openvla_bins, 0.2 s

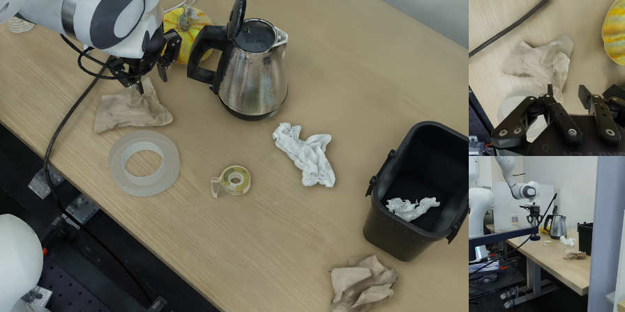R -155 -139 1080, 0 49 87, 83 -49 27, 46. Camera 965, 0 -48 -88

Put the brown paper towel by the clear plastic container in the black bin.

129 136 144 128 127 127 134
